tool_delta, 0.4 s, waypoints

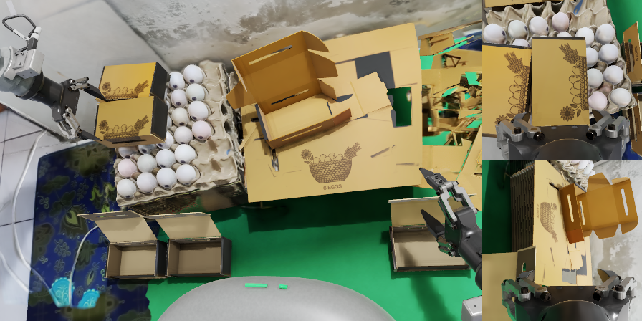R 77 739 198, -39 47 79, 0 -86 51, 97. L -558 702 411, 21 98 -1, -3 -1 -100, 96. Camera 1006, -30 89 35, 95 32 0

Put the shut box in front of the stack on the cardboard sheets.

R500500500 L495500527500500501496
